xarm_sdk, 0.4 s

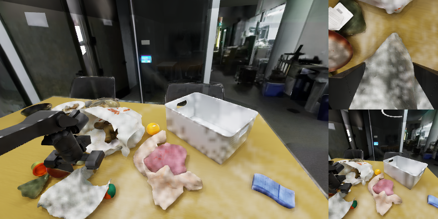R 324 102 48, 11 4 -99, 32 -95 0, 86. Camera 118 -322 480, 82 33 -46, 36 -93 -3
arm.set_servo_cartesian([323.8, 101.8, 47.6, -179.9, -6.5, 18.4])
arm.set_gripper_position(849)

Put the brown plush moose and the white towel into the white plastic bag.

arm.set_servo_cartesian([324.4, 101.9, 48.4, -179.9, -6.6, 18.4])
arm.set_gripper_position(90)
